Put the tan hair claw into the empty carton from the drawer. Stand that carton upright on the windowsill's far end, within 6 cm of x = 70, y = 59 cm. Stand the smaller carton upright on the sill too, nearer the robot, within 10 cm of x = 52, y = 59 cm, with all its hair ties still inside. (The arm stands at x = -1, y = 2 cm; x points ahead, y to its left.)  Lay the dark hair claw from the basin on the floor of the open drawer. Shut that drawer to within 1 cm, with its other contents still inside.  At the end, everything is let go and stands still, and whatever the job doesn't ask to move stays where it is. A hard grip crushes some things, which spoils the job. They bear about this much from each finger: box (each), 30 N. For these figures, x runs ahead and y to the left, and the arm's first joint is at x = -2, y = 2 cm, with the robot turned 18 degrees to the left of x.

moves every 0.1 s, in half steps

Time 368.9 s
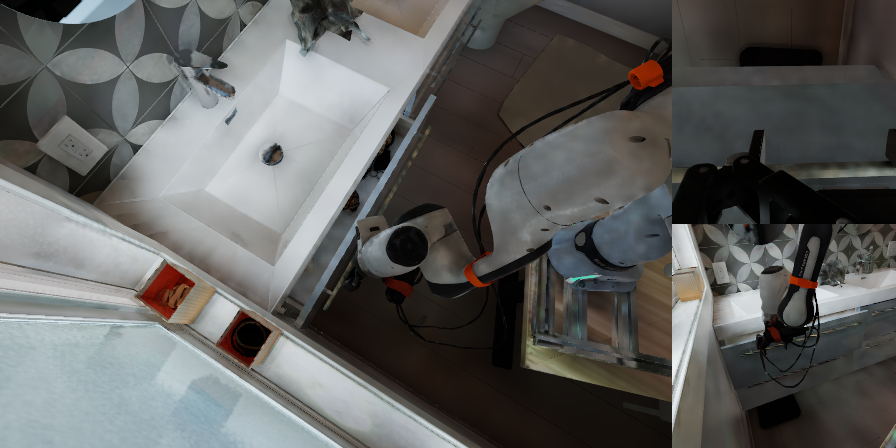C572 R514724294482598510447499415088e599576294

R435510540
R440510537
R448510533502498501500
R454510530
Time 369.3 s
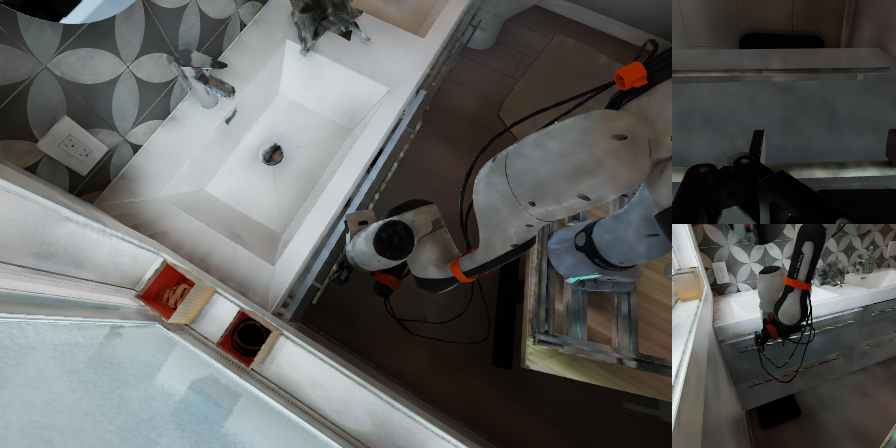C572 R508724298480597512447500415088e597578295

R463510524
R465510521
R468510521
R468510521500500500500
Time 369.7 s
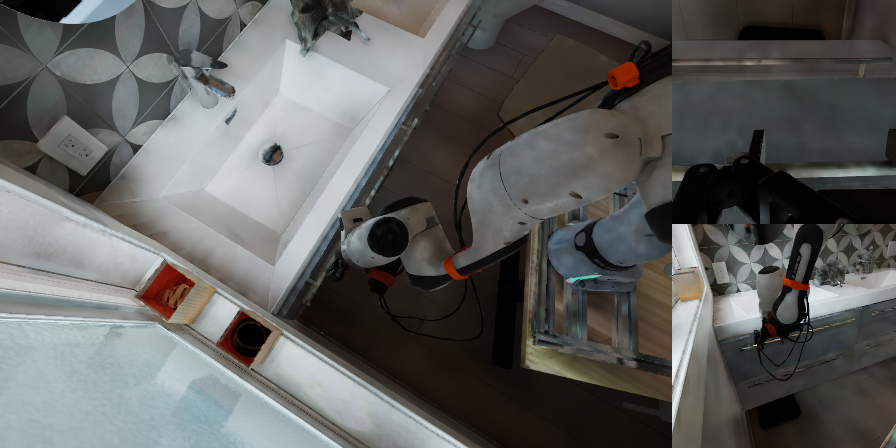C572 R505724299479597512448500415088e596579296

R468510521
R465510521
R470510519
R474510517
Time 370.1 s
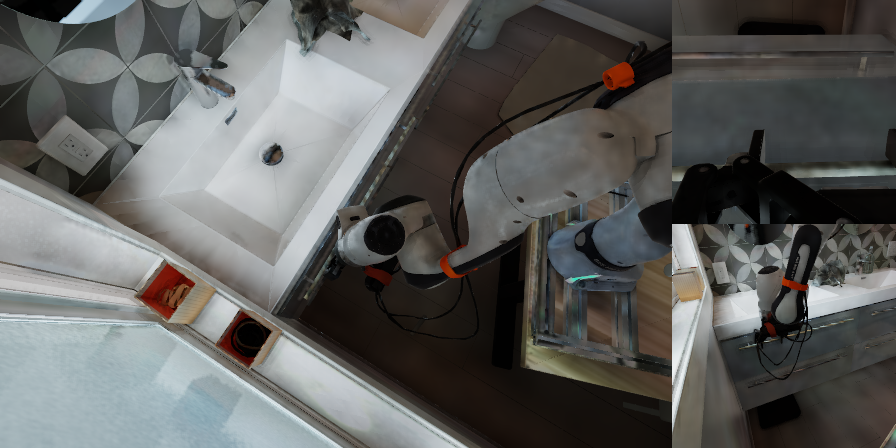C572 R503724300479597513448500415088e595580296

R479510514
R481510511
R485510509
R489510507
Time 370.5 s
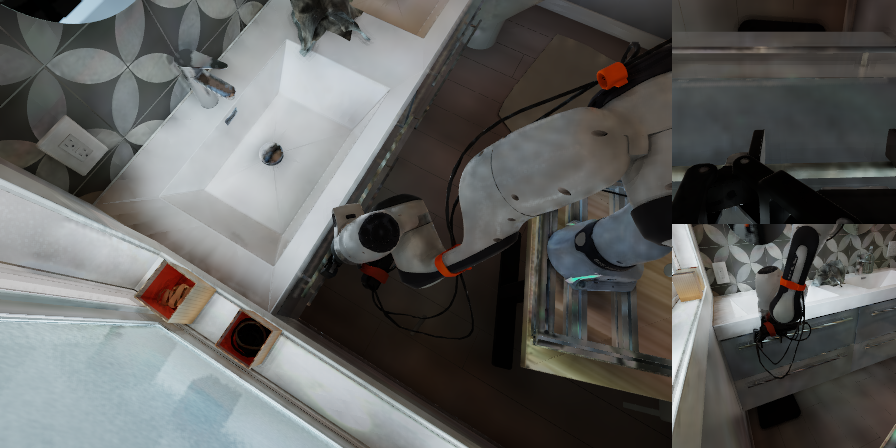C572 R501724302479597513448500415088e594581297

R493508505
R493504505
R495502503
R495502503
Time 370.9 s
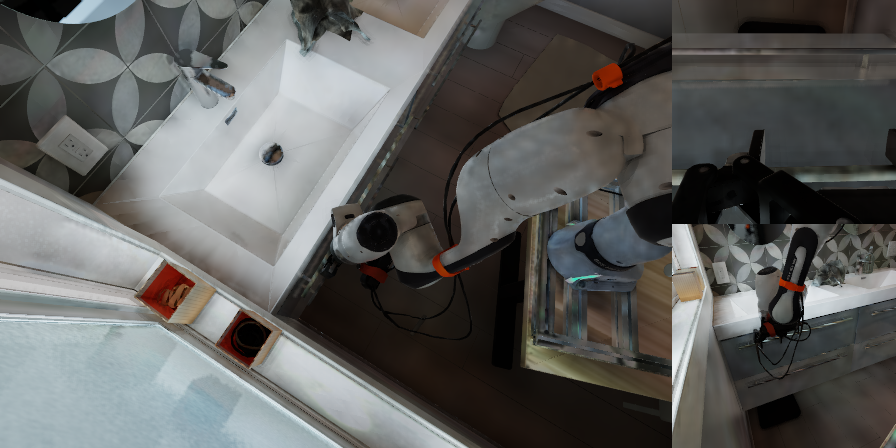C572 R501725302480597512448500415088e593582297

R495500503
R495500503
R495500503
R495500503
R495500503
R495498503
R495498503
R495498503
R519496489
R544494473
R564484461
R581478452
R589472448
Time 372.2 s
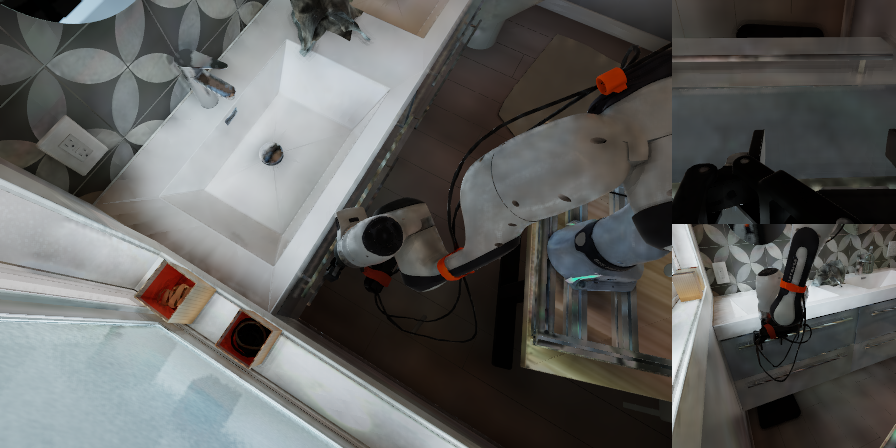C572 R504725299479597512448499415088e595580295

R602450445
R610432444
R595440458
R579454471
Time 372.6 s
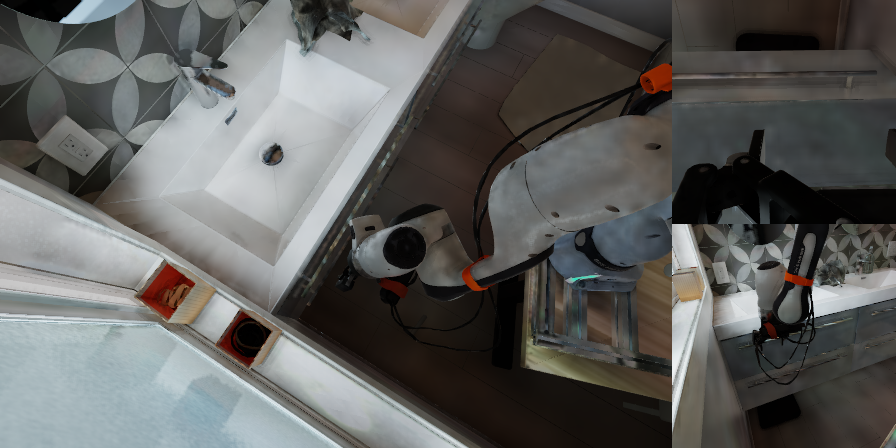C572 R510720293479597512447499415088e600574292

R564472484
R555488492
R549494493
R543496491
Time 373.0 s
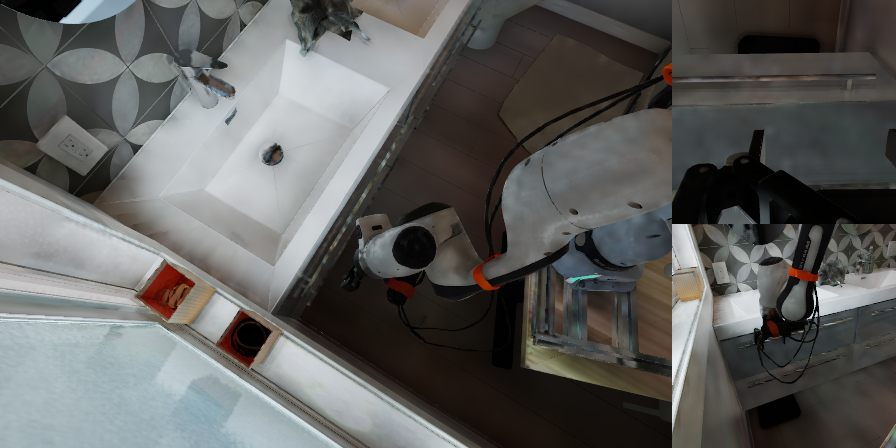C572 R514717293479597512447499415088e604571291

R539496490
R530496491
R519496495
R508498499
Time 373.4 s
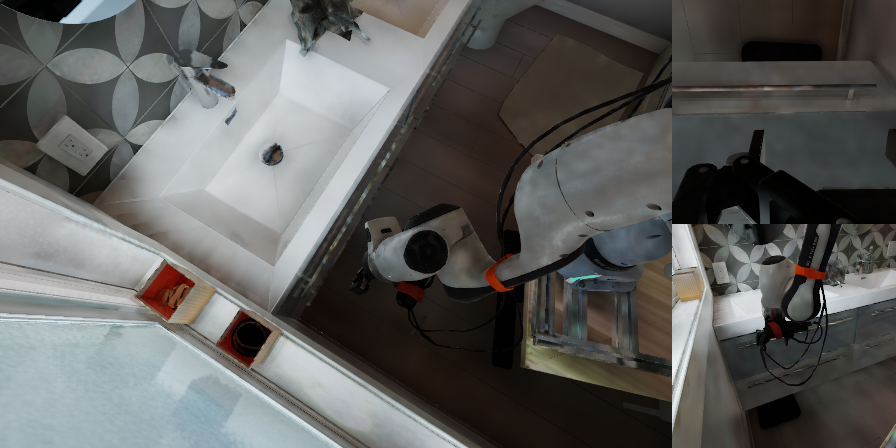C572 R518716291480597512448500415088e606570291

hold
R495502503
R494504501
R494504501
R494504501
R494504501
R494504501
R494504501
R494504501
R494504501
R494504501
R496506499
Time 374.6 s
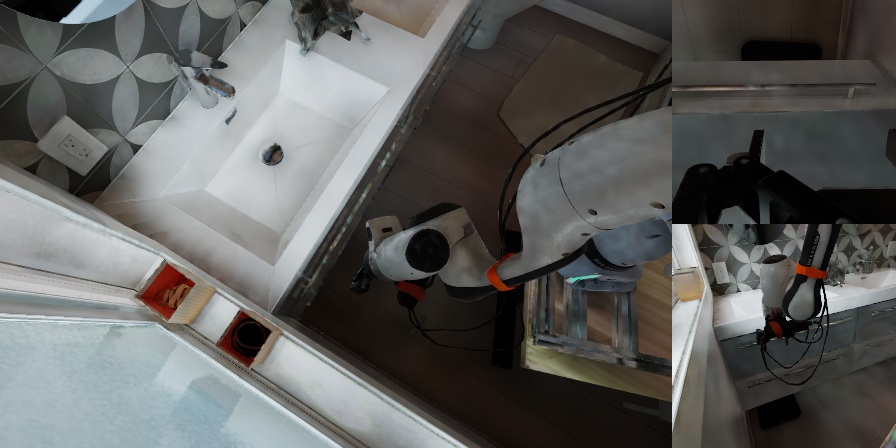C572 R518716291479597512447500415088e607569291

R497506500
R498504499
hold
hold
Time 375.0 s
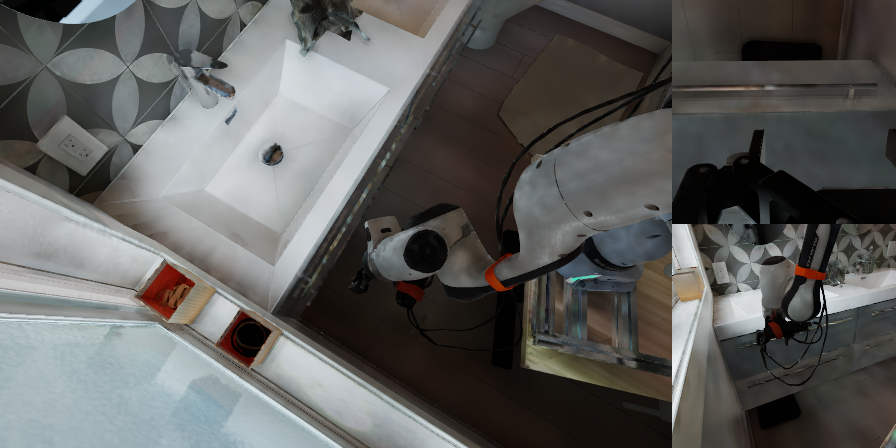C572 R518717291480597512447500415088e606570291

hold
hold
hold
hold
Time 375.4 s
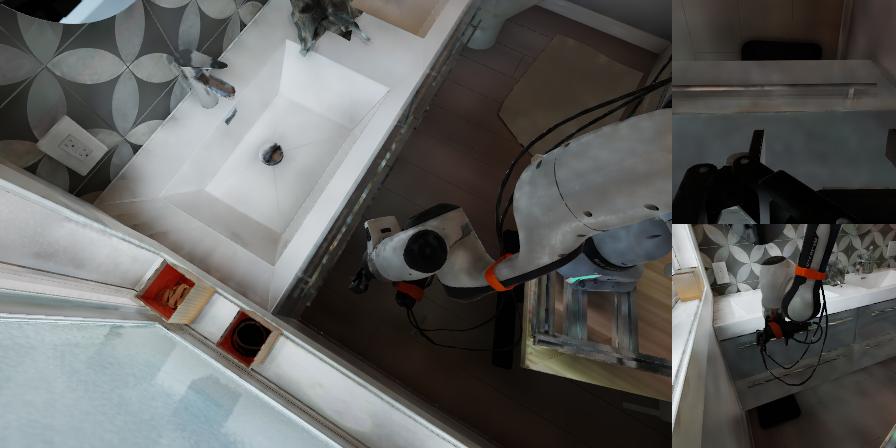C572 R518716291480597512447500415088e606570291

done
